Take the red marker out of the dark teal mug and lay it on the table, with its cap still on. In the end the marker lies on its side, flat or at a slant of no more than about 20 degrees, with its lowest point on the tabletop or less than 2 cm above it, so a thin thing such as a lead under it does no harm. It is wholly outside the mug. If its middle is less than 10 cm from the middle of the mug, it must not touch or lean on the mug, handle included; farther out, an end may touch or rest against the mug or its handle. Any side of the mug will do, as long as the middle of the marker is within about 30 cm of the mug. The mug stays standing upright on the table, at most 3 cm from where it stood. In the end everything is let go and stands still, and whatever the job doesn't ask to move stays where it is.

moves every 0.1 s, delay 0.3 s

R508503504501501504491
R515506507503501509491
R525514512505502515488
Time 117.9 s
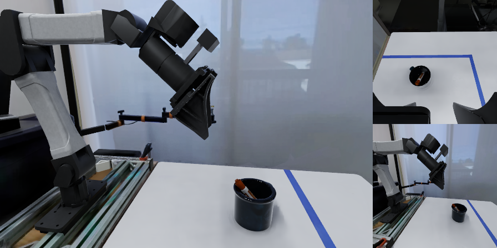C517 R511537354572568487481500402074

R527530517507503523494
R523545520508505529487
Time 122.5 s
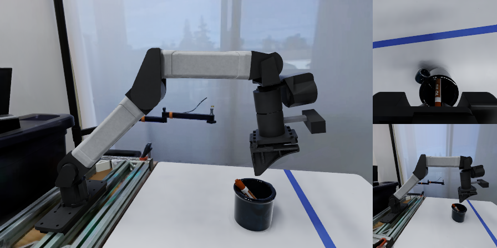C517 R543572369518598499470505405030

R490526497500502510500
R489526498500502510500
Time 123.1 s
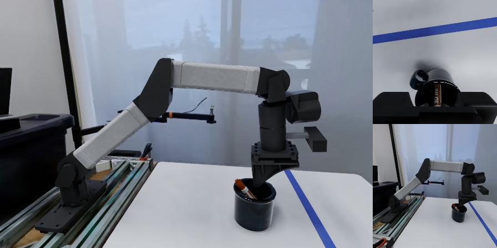C517 R543578369513599499469503405025

R488523498500502510500
R489520498500502509500
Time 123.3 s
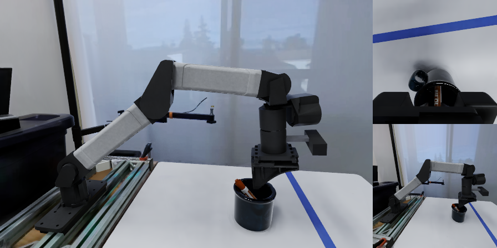C517 R543581369511599499469503405025

R489520498500502509500
R488520498500501509500
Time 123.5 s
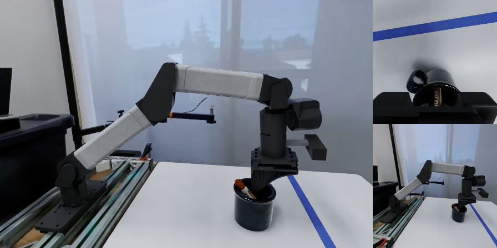C517 R543581369510599499468503405025

R489520498500501509500
R489518498499501508500
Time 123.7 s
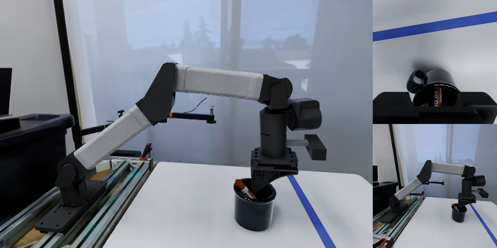C517 R543581369510599499468503405025

R492513498499501506500
R496504498
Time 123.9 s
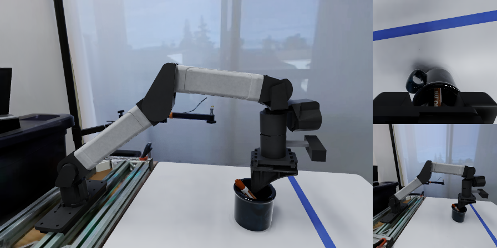C517 R542583369507600499468502405025

hold
R501498499
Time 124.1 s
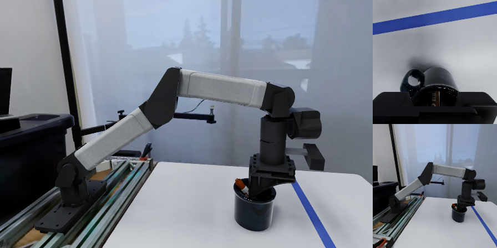C517 R540587369502600500467500406025

R502498499
R502498499
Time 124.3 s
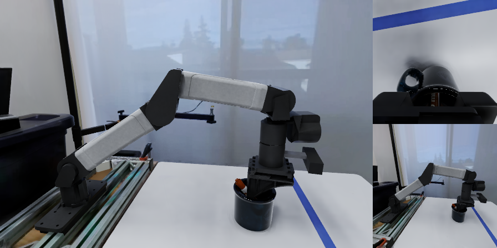C517 R539587369501600500467500406025

R502498499
R502499499
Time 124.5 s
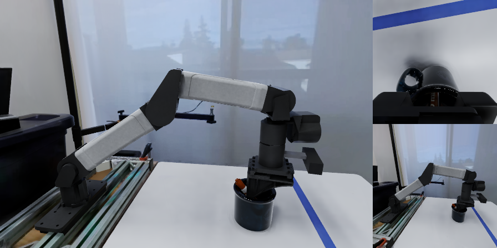C517 R540587369501600500467500406025

R502499499
hold
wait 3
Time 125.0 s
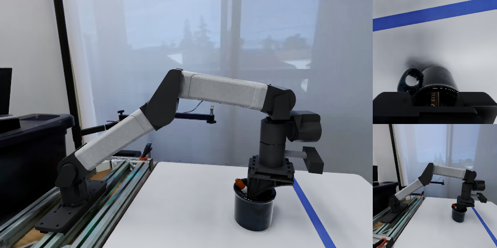C517 R540586369502600499467500406025

R500500500500500500484
R500500500500500500484
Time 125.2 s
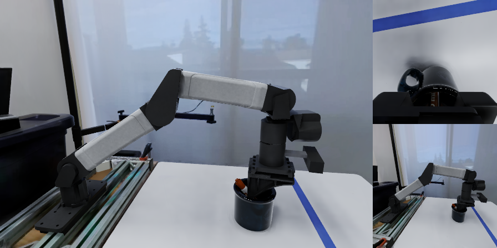C517 R540586369502600499467500406025

R500500500500500500493
R500500500500500500494
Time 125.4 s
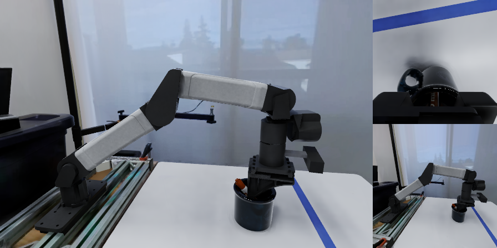C517 R540586369502600499467500406016

R500500500500500500494
R500500500500500500495
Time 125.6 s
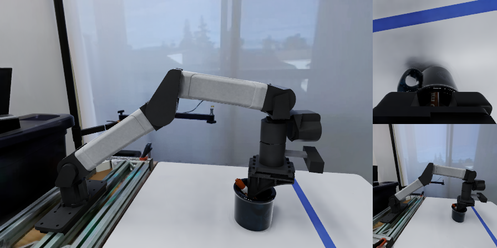C517 R540586369502600499467500406014

R499496501500500500504
R498491502
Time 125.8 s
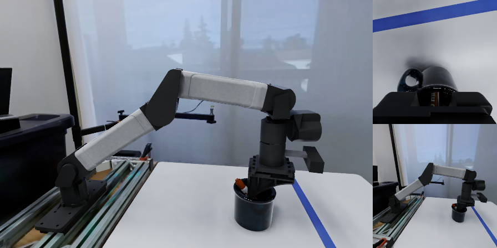C517 R540586369502600499467500406014

R496480504
R494471505500500499500
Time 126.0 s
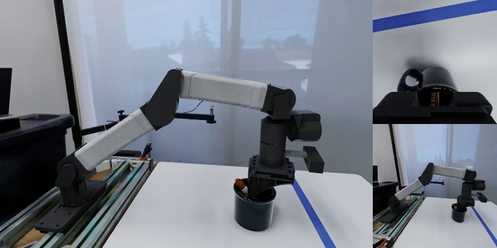C517 R540586369502600499467500406014

R491462506500500496500
R489455505499500493500
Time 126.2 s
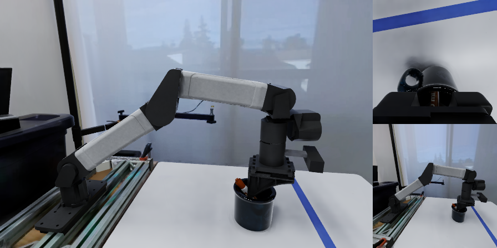C517 R540585369502600499467500406014

R491446502498500486500
R496439499496500478500
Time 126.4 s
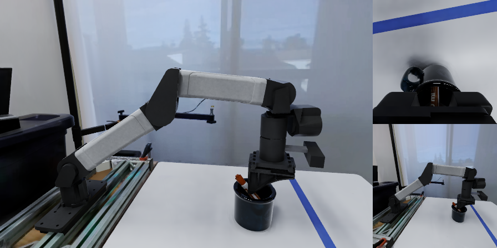C517 R540583369502600499466500406014

R501442495494499471500
R506449493493499467500
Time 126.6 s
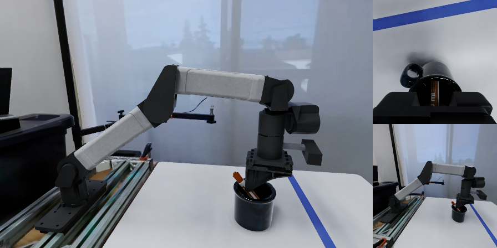C517 R536578369503600498466499406014

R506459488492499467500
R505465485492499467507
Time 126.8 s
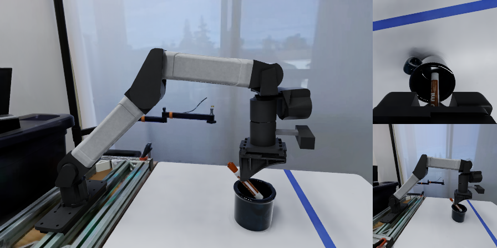C517 R533570368511599496466501406014

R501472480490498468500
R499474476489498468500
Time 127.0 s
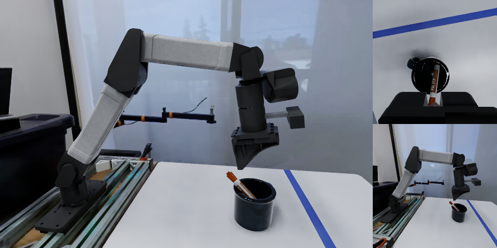C517 R531564367524597493465502406009

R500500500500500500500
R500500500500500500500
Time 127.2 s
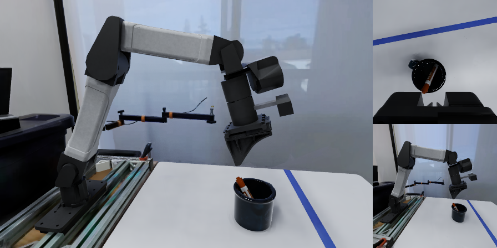C517 R529562365535593490466503406006

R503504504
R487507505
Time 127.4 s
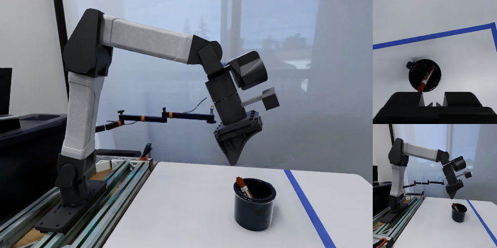C517 R526560362542590487465503406006

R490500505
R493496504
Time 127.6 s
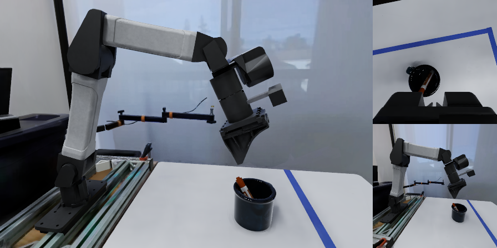C517 R530561362540591487464503407006

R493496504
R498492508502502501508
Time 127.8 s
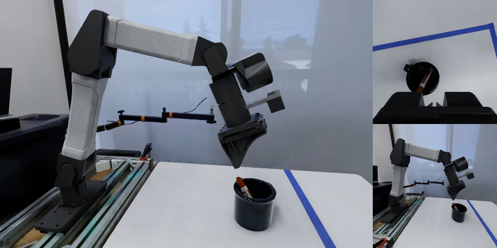C517 R529562362539591487464502407006

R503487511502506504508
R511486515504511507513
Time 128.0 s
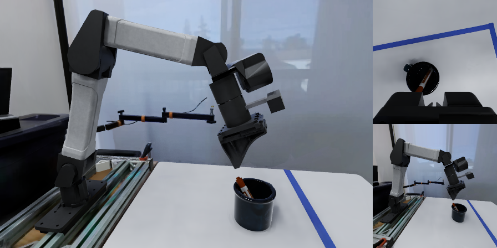C517 R529562362539591487464502407006

R519492518504515510507
R515514519505517515512
